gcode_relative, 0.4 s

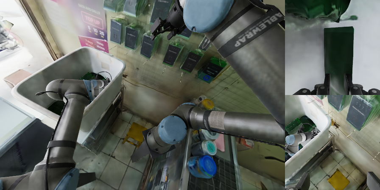R 370 -353 435, 48 3 -88, 2 -100 -2, 88. L 777 -156 -292, 52 -55 -65, 46 -47 76, 25. Camera -59 -40 663, 49 -36 -80, -37 -91 19

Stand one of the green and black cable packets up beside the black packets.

T2 G91 G1 X-0.6 Y0.3 Z-0.1 A0.0 B0.0 C0.0 S24.8
